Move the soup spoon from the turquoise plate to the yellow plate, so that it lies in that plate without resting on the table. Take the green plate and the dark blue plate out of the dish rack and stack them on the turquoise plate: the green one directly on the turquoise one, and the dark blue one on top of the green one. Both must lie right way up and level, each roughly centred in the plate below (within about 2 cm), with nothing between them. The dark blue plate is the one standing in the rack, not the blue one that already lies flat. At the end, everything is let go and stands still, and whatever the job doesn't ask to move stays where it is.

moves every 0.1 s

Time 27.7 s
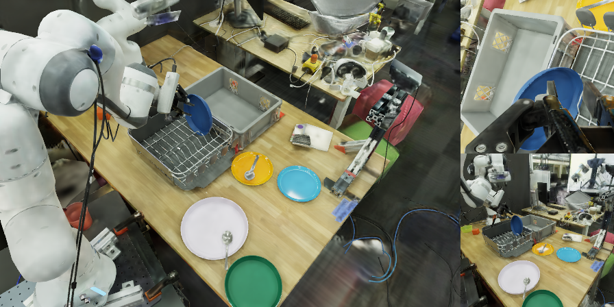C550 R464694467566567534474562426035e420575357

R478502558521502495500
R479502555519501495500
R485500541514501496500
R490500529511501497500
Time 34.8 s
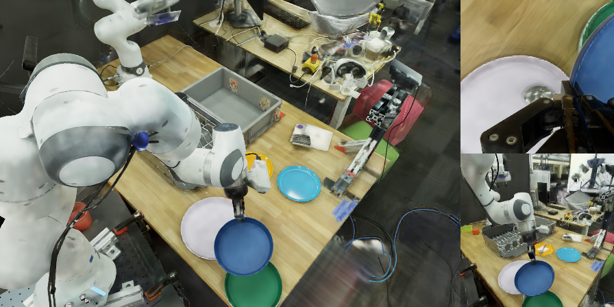C550 R511729364514594470501470405003e445580333

R514535454494496509496
R513533456495496509496
R510524468496497507496
R508517478497498505496
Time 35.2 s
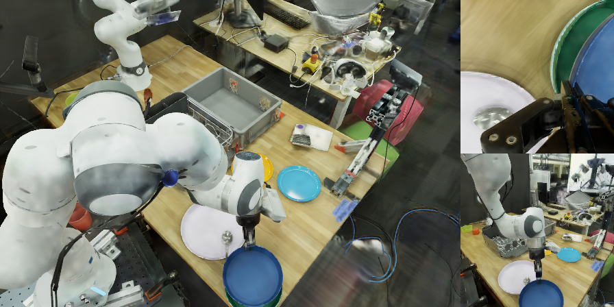C550 R517741348504593464509464407003e455588328

R503507491498499502496
R499503498
hold
hold
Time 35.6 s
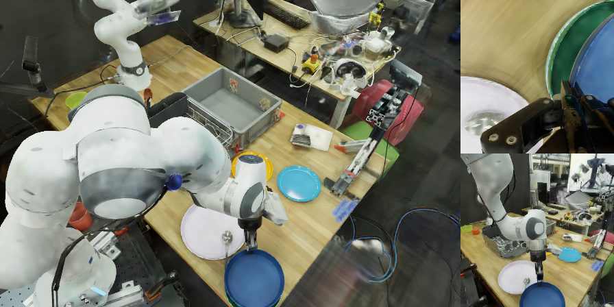C550 R517742346503593463510463408003e457590327

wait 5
R501510500
R502520500500499499496
R502524500
R502519501
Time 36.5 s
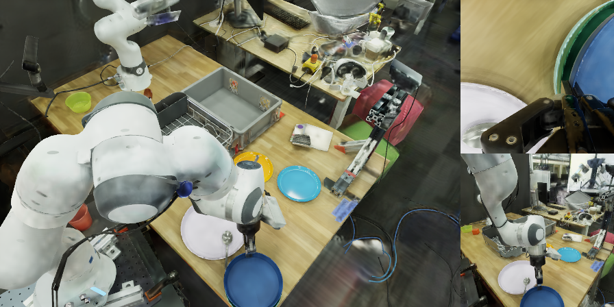C550 R517749346504593463510463408003e461594328

R503510500
R502509501
R501507500
R501504500
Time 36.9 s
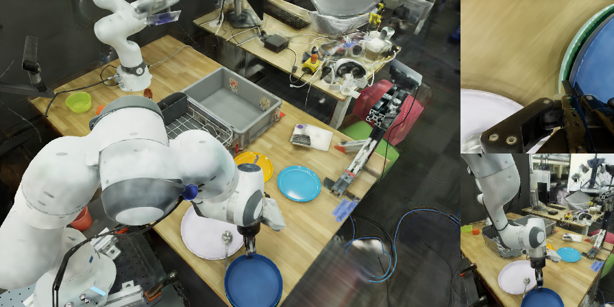C550 R517752346504593463510463408003e463596328

R501501500500500500523
R501501500500500500523
R501501500500500500521
R500501500500500500511
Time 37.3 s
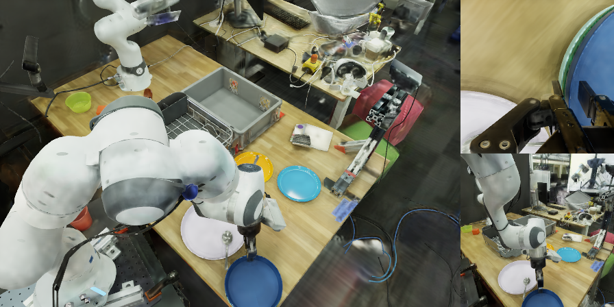C550 R517752346505593463510463408025e463596328

hold
hold
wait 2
R500490505
R499479509
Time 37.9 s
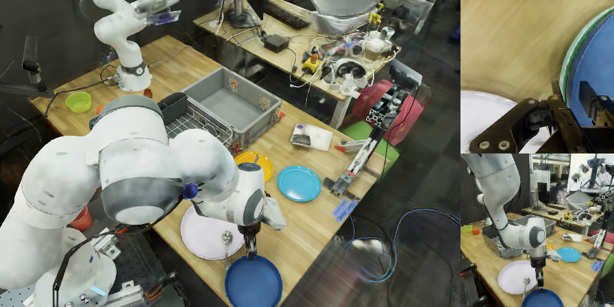C550 R518750347505593463510463408026e461595329

R497466512500500500522
R495462512500500501522
R495461513500500501540
R496460514500501501536
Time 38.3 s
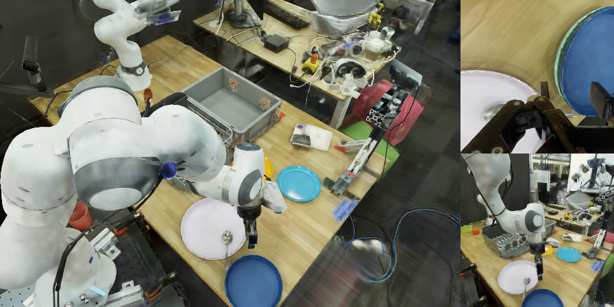C550 R517735353506593463510463408052e453586329

R496467511500500501540
R496476507500500501530
R496491502500500501521
R497498500500500501511
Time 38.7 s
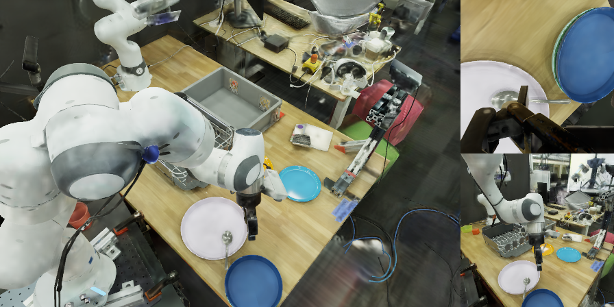C550 R516727356505593463510463408087e448581330

R498500499
hold
hold
hold
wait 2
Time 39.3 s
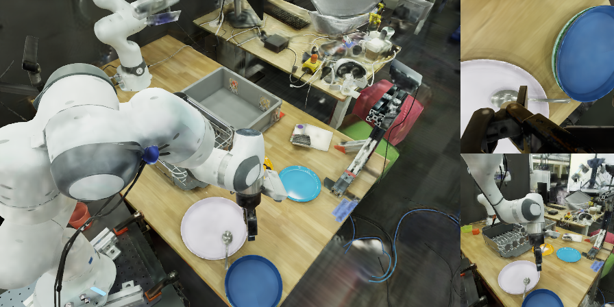C550 R516727356505593463510463408087e448581330

hold
hold
hold
hold
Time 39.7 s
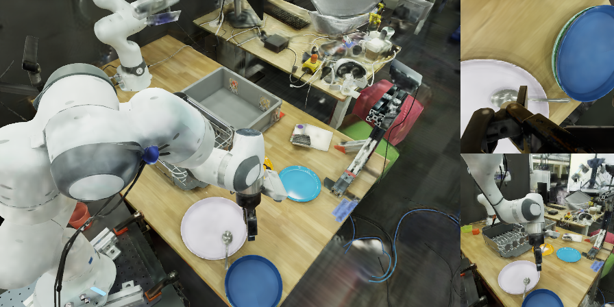C550 R516727356505593463510463408087e448581330

hold
hold
hold
hold
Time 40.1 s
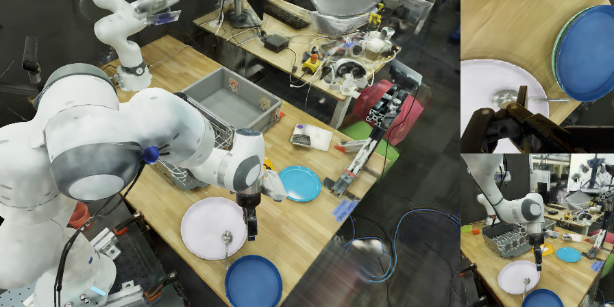C550 R516727356505593463510463408087e448581330

hold
hold
hold
hold
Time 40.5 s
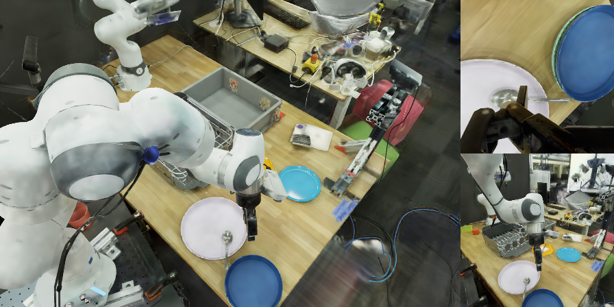C550 R516727356505593463510463408087e448581330

done
